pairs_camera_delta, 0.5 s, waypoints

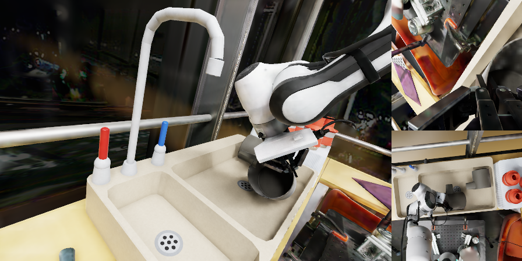R 295 130 583, 50 79 35, -85 38 36, 7. Camera 428, 23 -91 -34

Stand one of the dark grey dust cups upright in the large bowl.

position x=-3 y=-12 z=-18 rotation rx=-18.4 ry=-12.4 rz=+15.0 grip=-7
